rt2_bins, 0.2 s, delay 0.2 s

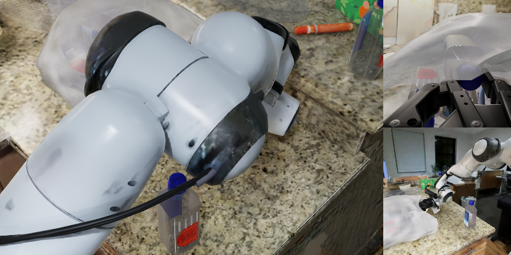R 595 306 111, -12 99 3, 99 12 4, 31. Camera -20 -320 845, 52 42 -75, 63 -77 0

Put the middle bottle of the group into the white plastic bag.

0 128 128 128 128 128 127 254
